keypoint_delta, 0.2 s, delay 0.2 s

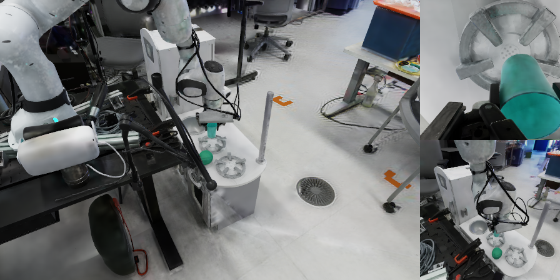R 7 772 972, -2 98 20, -100 -1 -7, 48. Camera 886, 0 66 76, 100 0 0

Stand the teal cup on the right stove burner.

R535497447461498500540499505
